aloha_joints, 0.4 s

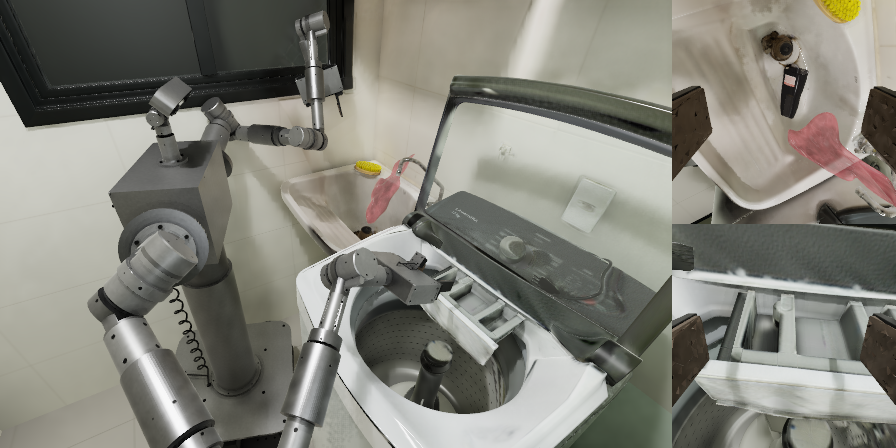R joints 131 -40 -109 -121 41 60 43, 554 -266 107, 84 33 -42, 41 -90 12, 78. L joints -25 113 -143 -104 101 143 -26, 394 421 289, 30 2 -95, 95 0 30, 78. Camera 248 -797 645, 11 82 -56, 99 -14 0
[-0.440, 1.970, -2.501, -1.811, 1.755, 2.501, -0.449, 1.00, 2.282, -0.706, -1.901, -2.115, 0.719, 1.050, 0.749, 1.00]

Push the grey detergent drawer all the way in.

[-0.440, 1.970, -2.501, -1.811, 1.755, 2.501, -0.449, 1.00, 2.231, -0.583, -2.087, -2.027, 0.774, 0.823, 0.860, 1.00]
